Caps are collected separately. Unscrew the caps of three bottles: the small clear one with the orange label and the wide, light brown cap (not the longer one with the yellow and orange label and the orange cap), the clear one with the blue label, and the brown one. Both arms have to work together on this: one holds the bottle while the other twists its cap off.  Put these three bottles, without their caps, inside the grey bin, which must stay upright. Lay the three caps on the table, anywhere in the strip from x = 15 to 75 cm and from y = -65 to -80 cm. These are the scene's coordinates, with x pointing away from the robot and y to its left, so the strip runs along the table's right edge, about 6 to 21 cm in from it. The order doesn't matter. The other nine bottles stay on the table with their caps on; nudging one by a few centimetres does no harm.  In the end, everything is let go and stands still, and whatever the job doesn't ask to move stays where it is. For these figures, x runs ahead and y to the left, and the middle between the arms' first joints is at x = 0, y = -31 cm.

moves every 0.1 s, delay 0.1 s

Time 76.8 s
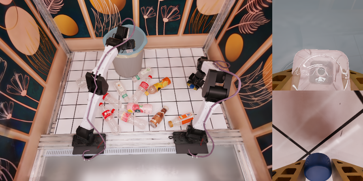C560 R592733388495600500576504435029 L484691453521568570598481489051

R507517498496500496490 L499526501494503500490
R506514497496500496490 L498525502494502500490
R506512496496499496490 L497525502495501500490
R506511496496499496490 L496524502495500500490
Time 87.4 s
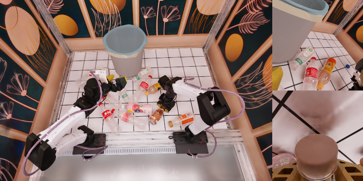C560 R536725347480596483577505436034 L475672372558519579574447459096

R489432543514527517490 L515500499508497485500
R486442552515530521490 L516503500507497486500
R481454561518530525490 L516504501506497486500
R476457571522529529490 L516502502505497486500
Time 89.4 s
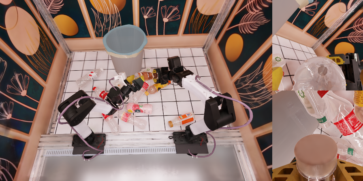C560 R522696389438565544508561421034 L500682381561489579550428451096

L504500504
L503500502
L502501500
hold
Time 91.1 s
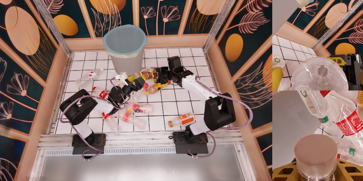C560 R522696389438564545507562422034 L501682382560489579551428452096

hold
hold
hold
L500499500500500500460
L500499500500500500460
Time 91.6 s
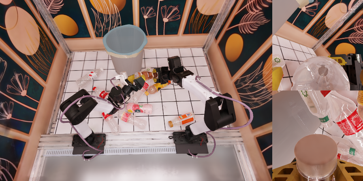C560 R522696389438564545507563422034 L501682382560489579551428452087

L500500500500500500460
L500500500500500500460
L500499500500500500460
L500499500500500500460
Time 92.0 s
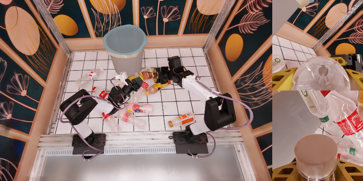C560 R522696389438564545507563422034 L501682382560489579551428452055

L500499500500500500460
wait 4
R500500500499500500540
R500500500499500500540
R500500500499500500539
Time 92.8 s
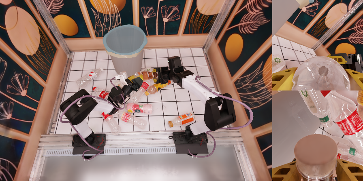C560 R522696389438564545507563422055 L501682382560489579551428452055

R500500500499500500509
hold
hold
hold
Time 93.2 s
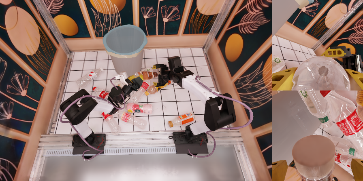C560 R522696389438564545507562422079 L501682382560489579551428452055

hold
R503498497503499502500 L499501499498502498490
R506497494506498504500 L499502498496505496490
R513493481514495508500 L497504494490512490490
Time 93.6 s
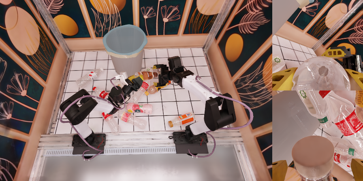C560 R523696389438564545507562422079 L502682382560490579550427453055

R517488470522492511500 L497505489484519485490
R514478459533485513500 L494509485475526480490
R506467455542480514500 L492511480468531477490
R493464453547473512500 L491511478463533476490
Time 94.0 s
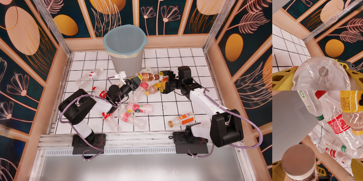C560 R531697378431551552504574433079 L501683381570491571530414459055

R483463453549468510500 L493512474459535477490
R477467461545468507500 L496511473462533481490
R476472466541470505500 L498511472465530486490
R480477475533476503500 L499510476473523491490
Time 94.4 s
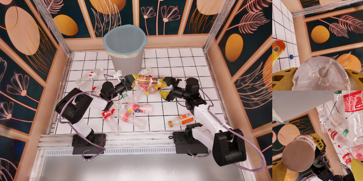C560 R529690366415524547508594468079 L499685378585494552501401488055

R484483480525482502500 L498509480480518494490
R489489487517488501500 L497507486487511497490
R492497491510492501500 L496506490492507499490
R494501493506494501500 L496505493496504500490
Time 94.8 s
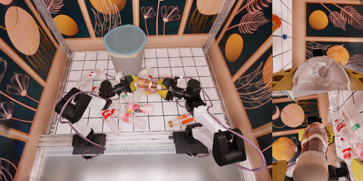C560 R526684362409512539509599490079 L500686374592496539492401507055

R494503493504495501500 L495505495497503500490
R495503494503495500500 L494505496
R495503494503496500500 L494505497
R496502495502497500500 L495505497
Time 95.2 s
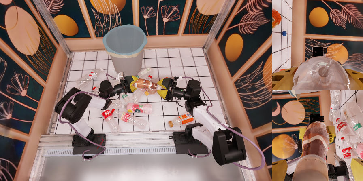C560 R525684361408511537509599493079 L500687373593496537492401510055

R497502496 L497503497
L499501497
hold
L499498500
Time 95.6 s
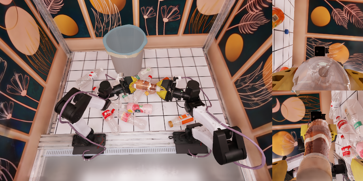C560 R524684360407510535509599495079 L499688372593498536493401512055

L499497500
L499497500
L500497500
L500497500
L500498500
